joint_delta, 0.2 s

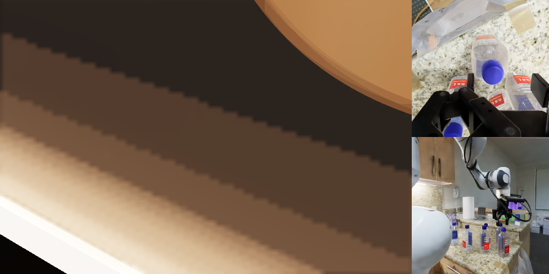R joints 18 -1 -19 -124 1 122 -64, 530 -9 202, -1 1 -100, -89 45 1, 69. Camera -23 871 741, 40 -67 -63, -86 -51 0

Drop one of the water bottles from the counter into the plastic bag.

R504509496513494499493501
